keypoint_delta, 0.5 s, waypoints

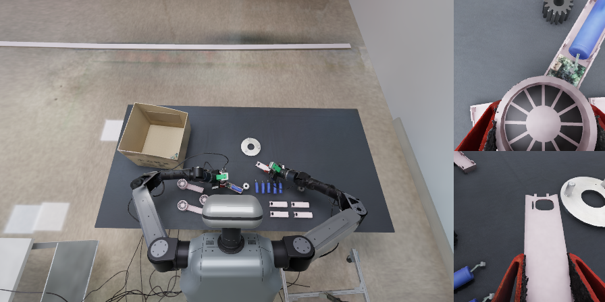R 268 1147 365, -69 56 45, 49 -8 87, 32. L -9 1159 289, 56 83 6, 8 1 -100, 58. Camera 1246, 1 92 39, 100 -2 0

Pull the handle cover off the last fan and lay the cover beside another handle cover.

R588531596518494536490502480 L499501500499499541506499460
